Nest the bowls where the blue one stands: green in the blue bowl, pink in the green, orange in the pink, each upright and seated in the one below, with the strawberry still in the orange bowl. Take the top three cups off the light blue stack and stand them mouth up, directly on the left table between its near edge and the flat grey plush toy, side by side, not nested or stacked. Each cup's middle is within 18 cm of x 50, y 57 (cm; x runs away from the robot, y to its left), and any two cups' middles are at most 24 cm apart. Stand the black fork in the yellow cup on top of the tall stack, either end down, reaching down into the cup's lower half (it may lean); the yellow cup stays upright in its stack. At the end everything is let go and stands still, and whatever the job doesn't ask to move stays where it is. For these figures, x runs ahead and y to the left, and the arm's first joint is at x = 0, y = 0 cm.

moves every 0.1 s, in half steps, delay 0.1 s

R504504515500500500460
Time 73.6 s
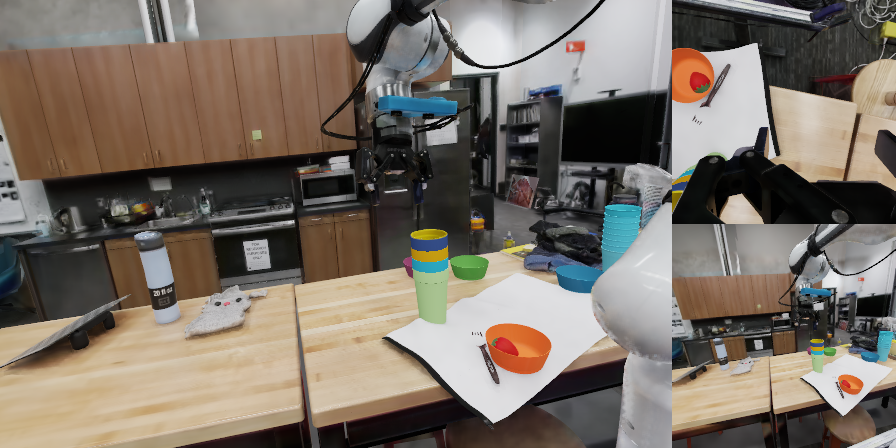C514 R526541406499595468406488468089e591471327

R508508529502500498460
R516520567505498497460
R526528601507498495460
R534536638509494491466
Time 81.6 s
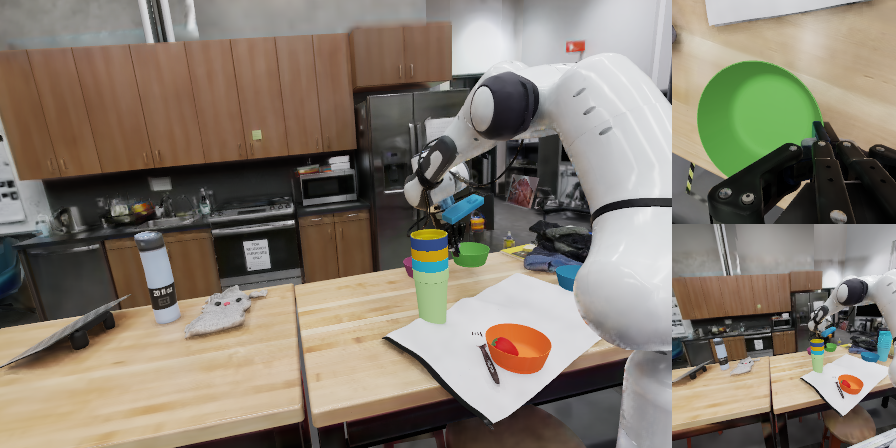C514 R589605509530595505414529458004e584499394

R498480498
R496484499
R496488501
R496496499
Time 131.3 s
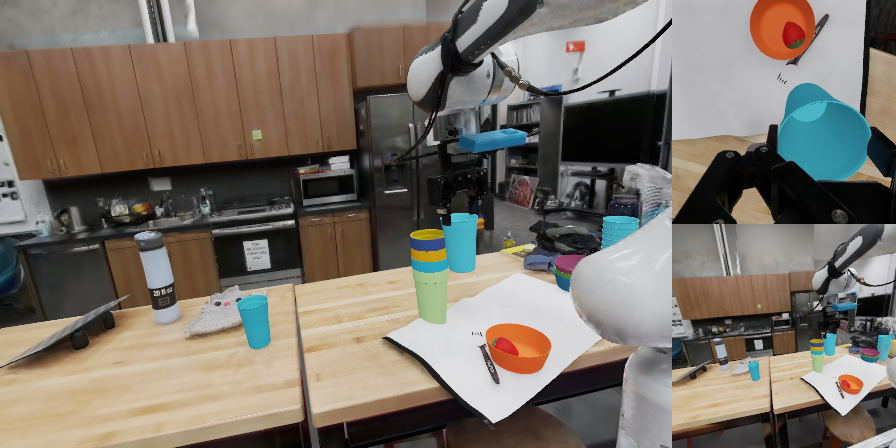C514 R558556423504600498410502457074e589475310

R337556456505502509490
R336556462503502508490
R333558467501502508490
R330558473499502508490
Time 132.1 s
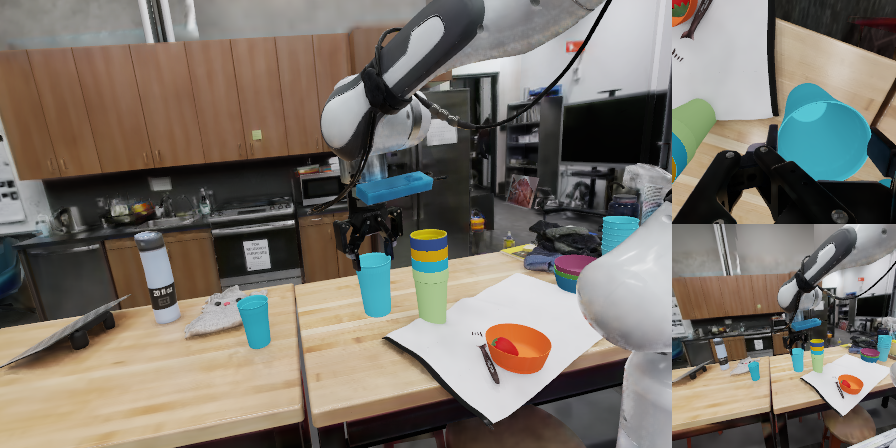C514 R510570410503600502411504455074e583473320

R314552513495500505490
R311554521495502505490
R308554528493502507490
R307558536491502509490
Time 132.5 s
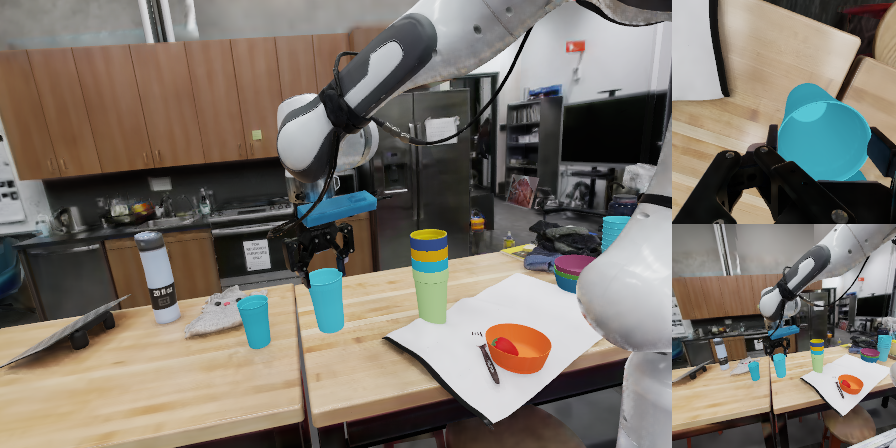C514 R485576410504600504411505454074e576474340

R306562542489502508490
R317570546489504506490
R331576548490504503490
R366582545490504501490
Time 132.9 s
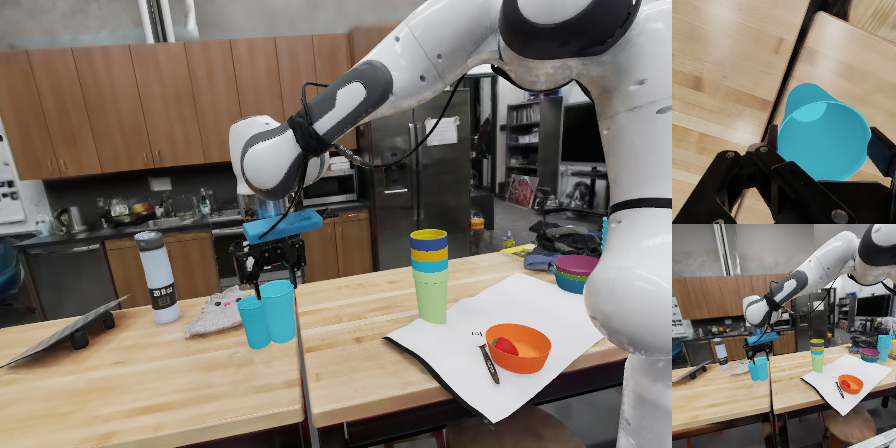C514 R459582415500600504411502454074e566483365

R395582539492502499490
R433576529494502497490
R461566519
R478552509
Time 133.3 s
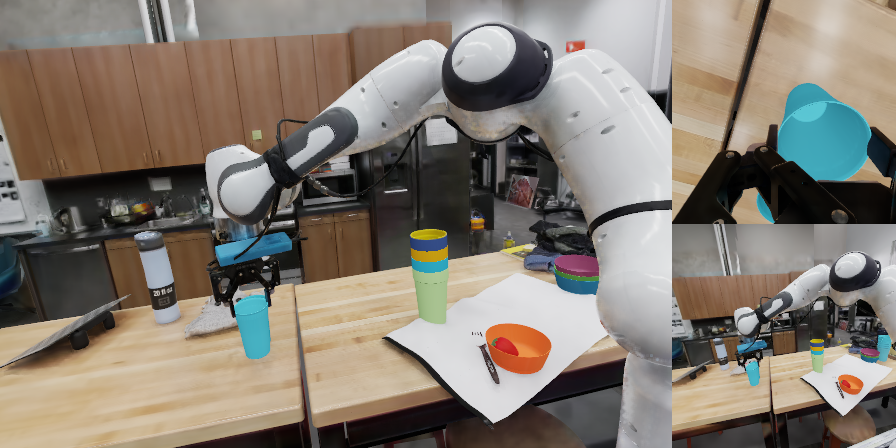C514 R445593420499600501411500455074e555496378

R488542502
R492528501
R492518501
R492510501
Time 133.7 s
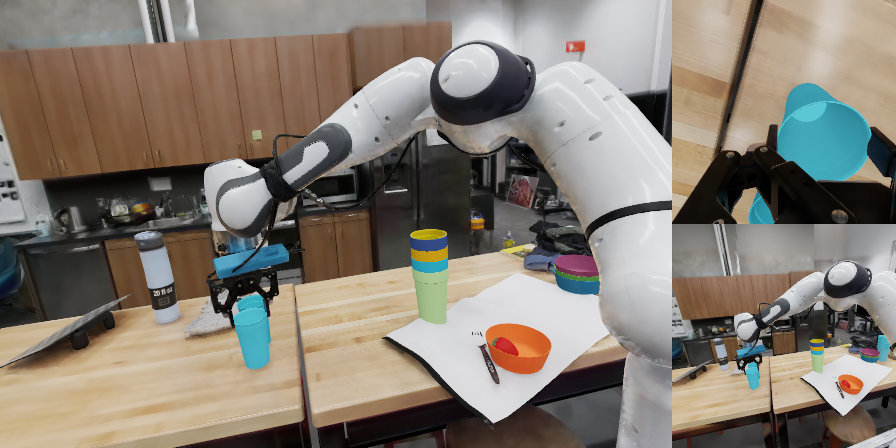C514 R444599420501600500411500455074e552499380

R492508503
R494508501
R494510501
R494510499
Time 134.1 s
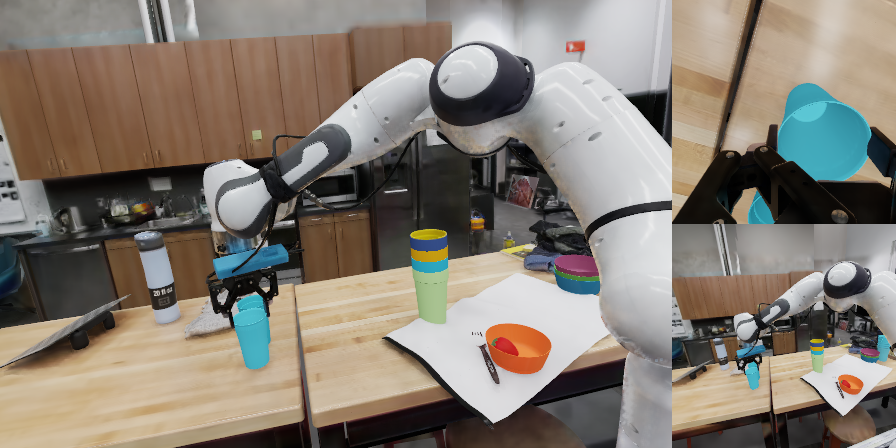C514 R444599421501600500410501455074e552500380

R494506499
R496504501
R496500501
hold
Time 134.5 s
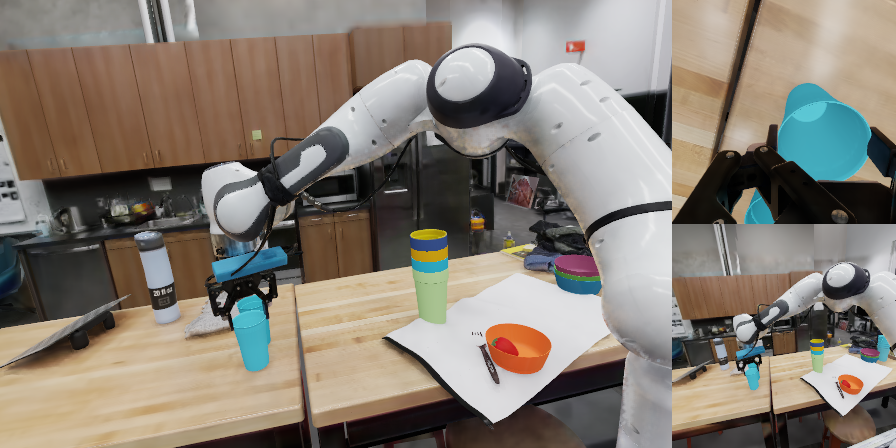C514 R443600420501600500411501455074e551500380

hold
hold
hold
hold
R500500498498500502514
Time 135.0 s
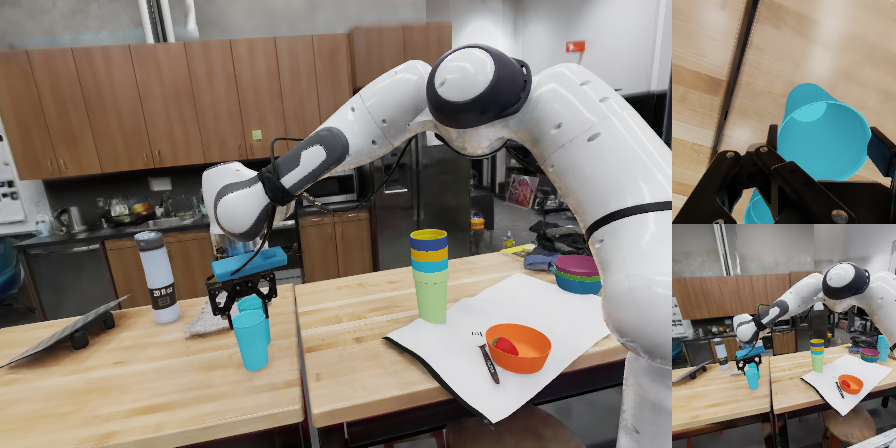C514 R443600421501600501411501455074e551500380

R500500498498500502514
R502500498498500500514
R502500498498500500510
hold
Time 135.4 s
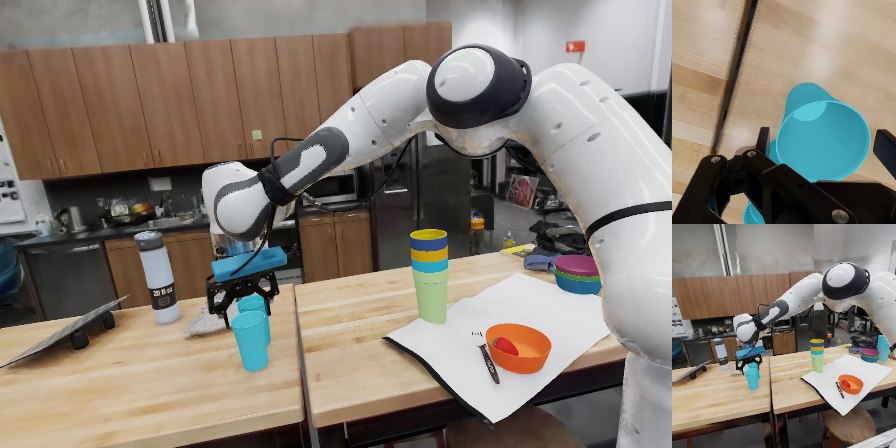C514 R443600421500600501411501455088e551500380

hold
hold
hold
hold
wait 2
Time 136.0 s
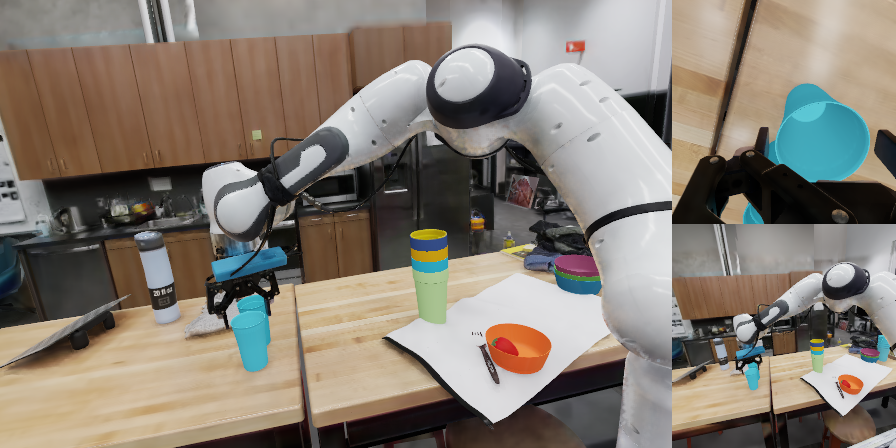C514 R443600421500600500410500456088e551500380

hold
R502484500
R502468498
R510450497
R519434497
R562432491500498500460
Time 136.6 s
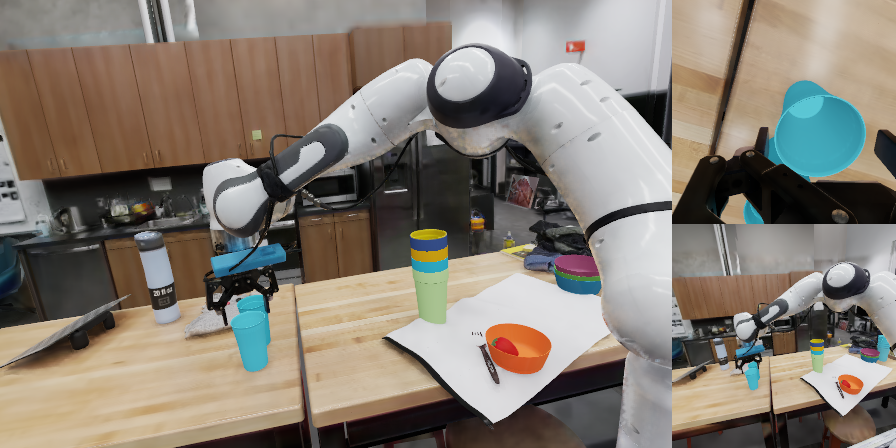C514 R442598421499600499410499456088e552499380

R599434488500496502460
R650450484500496502460
R685464481502496502460
R705480478503496505466
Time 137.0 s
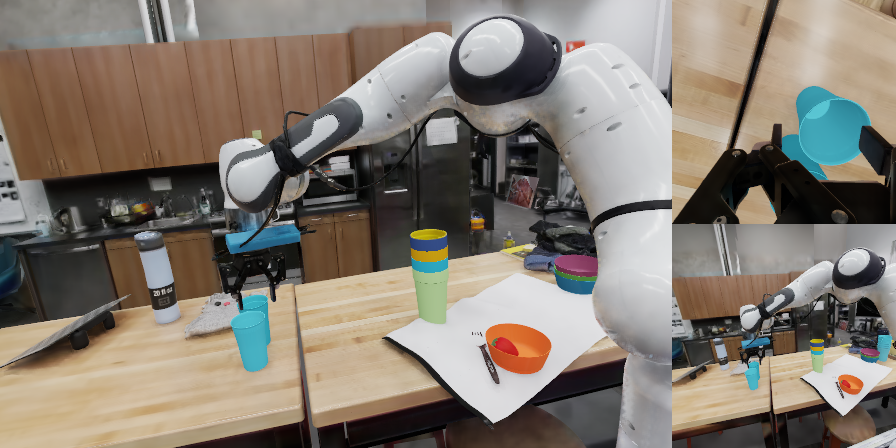C514 R452589421496600495411494455064e560491375

R716492475505496505475
R720504474505496505484
R720510474507496505493
R718514475509496505500
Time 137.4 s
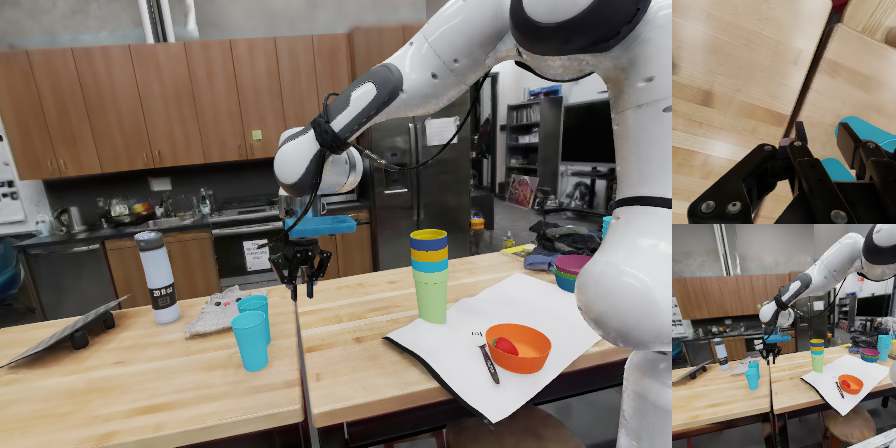C514 R477587419490599489412487454034e573478360

R717516479509496505500
R715516483509496505500
R710518484509498505500
R705518483507498505500
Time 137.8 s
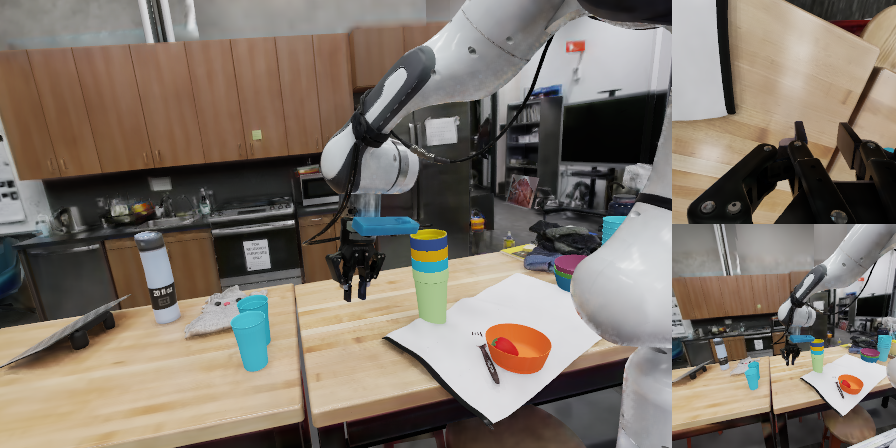C514 R505589417485598487414481452034e579473340

R701520481505496507500
R698520476505496507500
R696520474501496506500
R692518470499496506500
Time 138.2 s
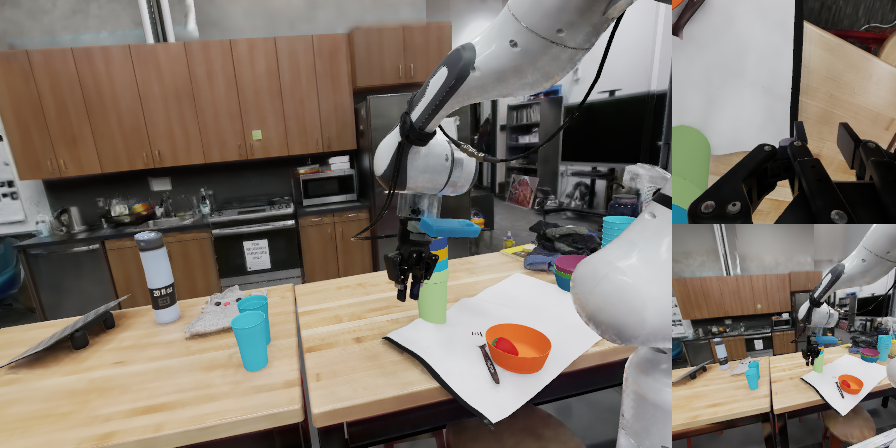C514 R533592417481597487416477451034e584472328

R688518469499496506500
R685518468499496504500
R687518469498496502500
R683520468
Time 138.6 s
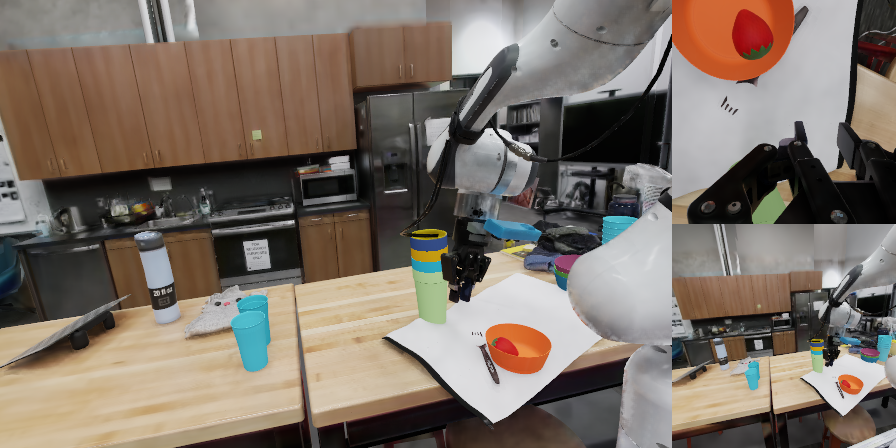C514 R560595416475596486418472450034e587472323

R674522469499494496500
R650524469499494496500
R628524470499496494500
R593526475497496493500
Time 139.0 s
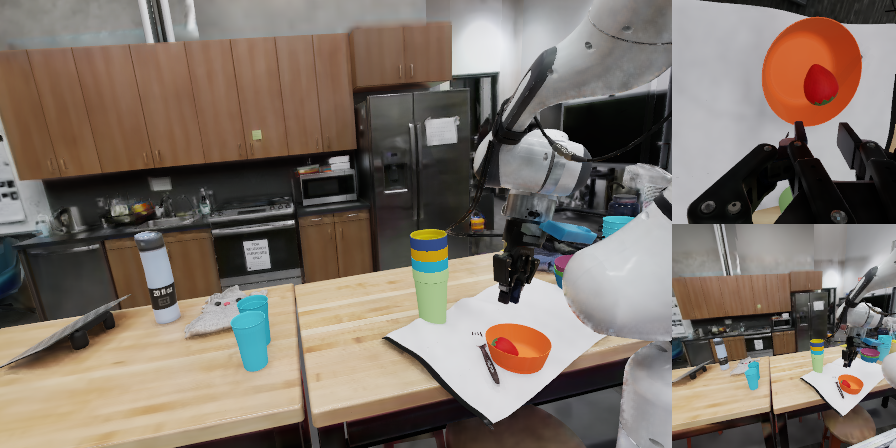C514 R584598415474596487418471450034e589472322

R568528480497496493500
R543524482497494493500
R530520486497494493500
R524514489499496492500
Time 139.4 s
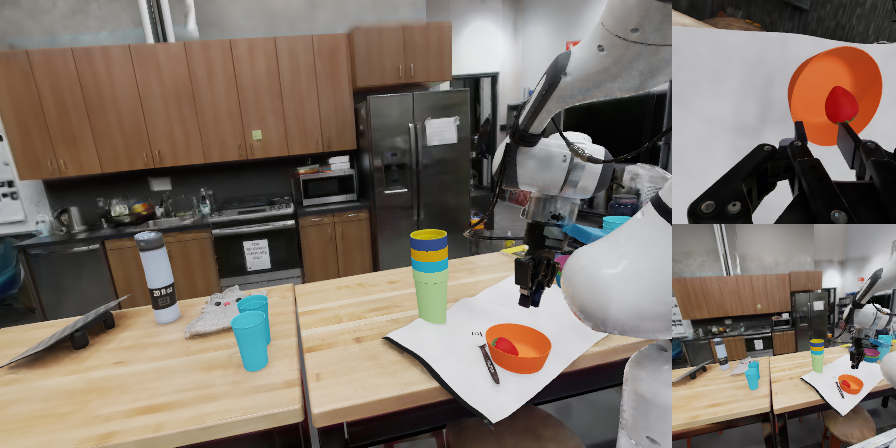C514 R592600413473595486419470450034e590472324

R524512491499496492500
R524510491499496492500
R524510491499496492500
R519510493499498494500
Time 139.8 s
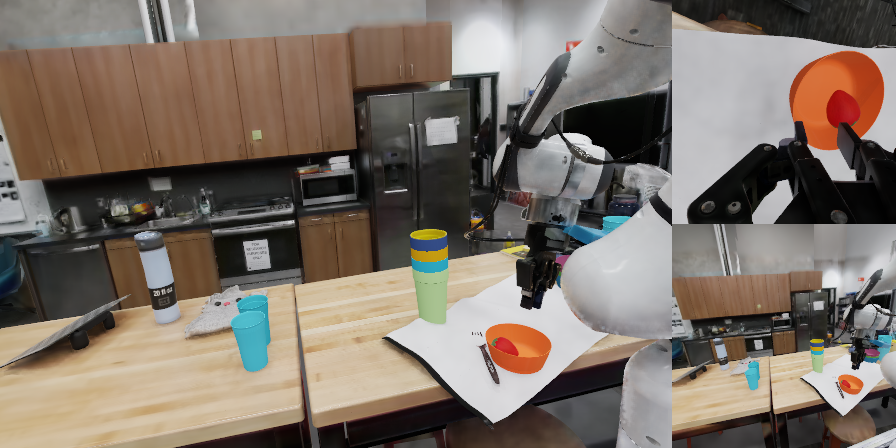C514 R593601412474595485419470449034e590472324

R511508496
R505506497
hold
hold
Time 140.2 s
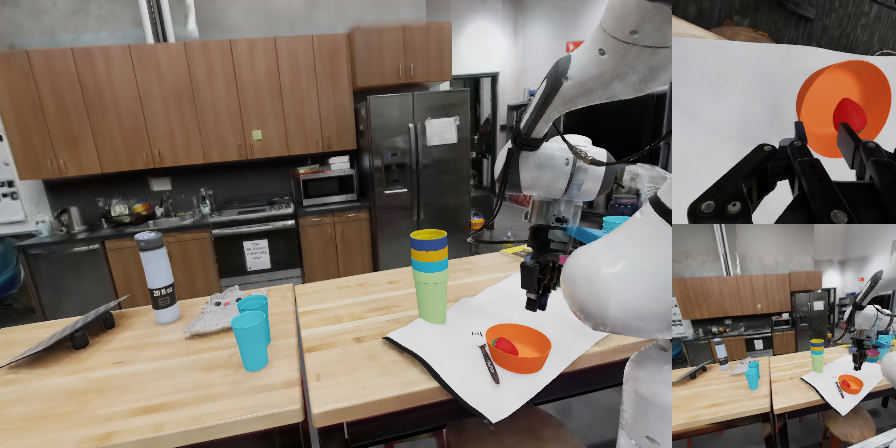C514 R595602412476596485419472449034e590472325

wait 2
R502512502
R502526502
R502544502
R500556502
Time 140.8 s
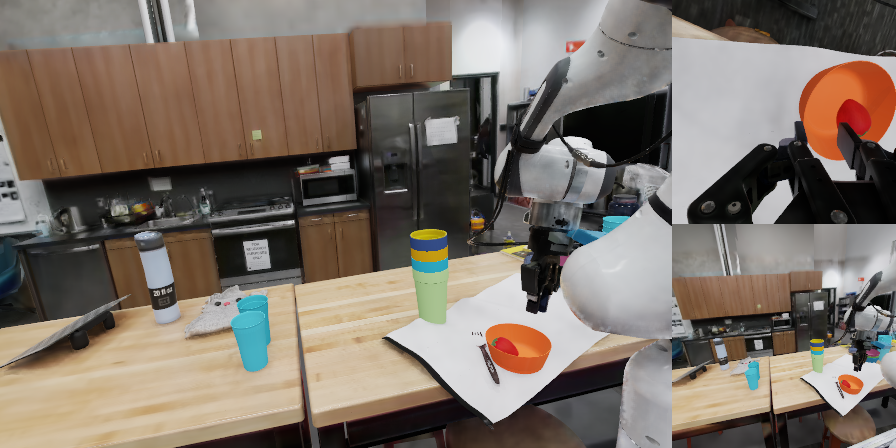C514 R596604412477596485419473449034e590472326

R494558501
R488556500
R482548499
R476540500
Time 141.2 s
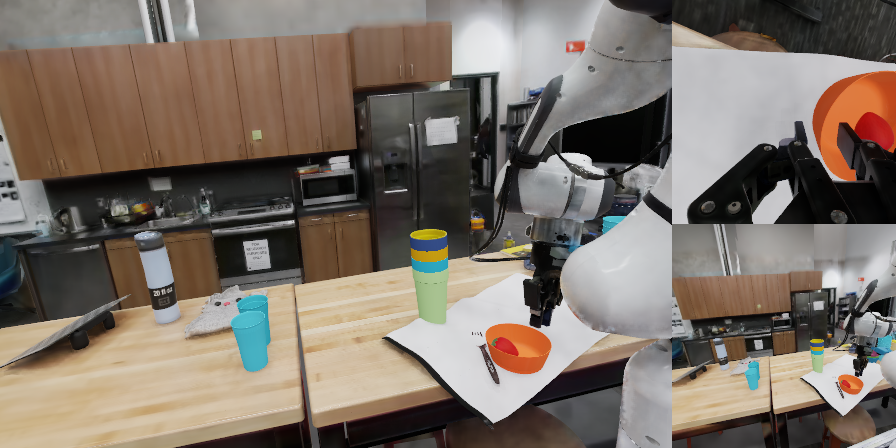C514 R597612411479596484418474449034e591471333

R475526502
R475512504
R479504507
R479500507503500505500
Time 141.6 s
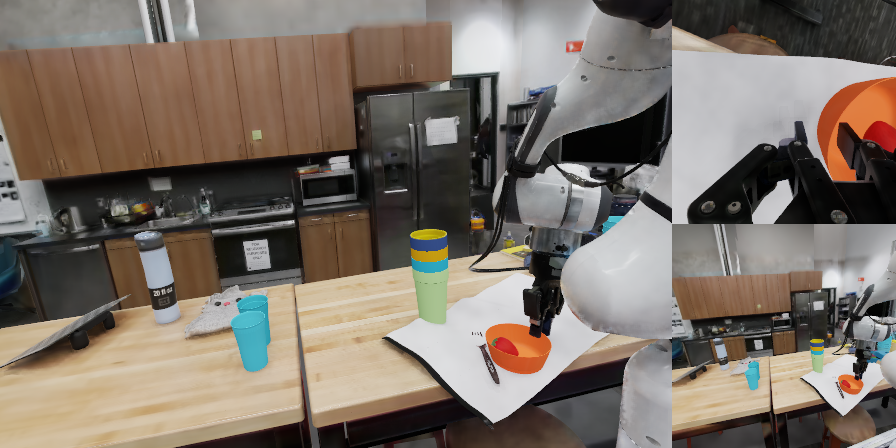C514 R597616410479596484418473449034e592471337

R479498507503500505467
R479498507503500505467
R483500504503500505468
R490500503502500502477
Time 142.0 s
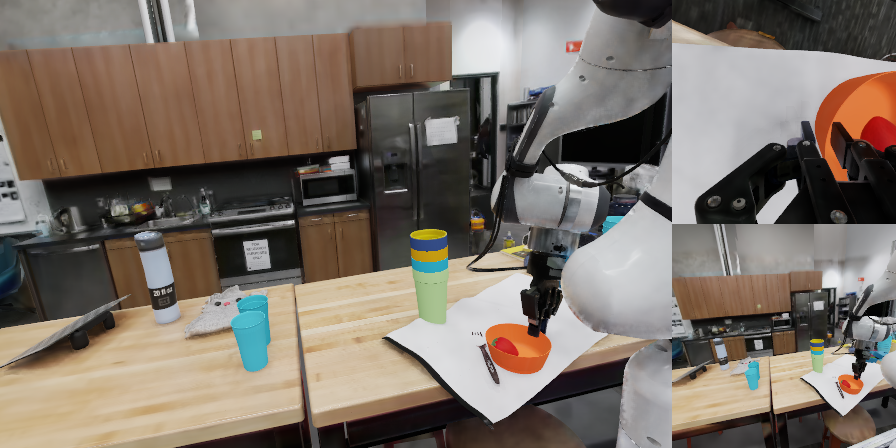C514 R595616411478596485418473449018e592471337

R496500499500500502486
R498500500500500500495
hold
hold
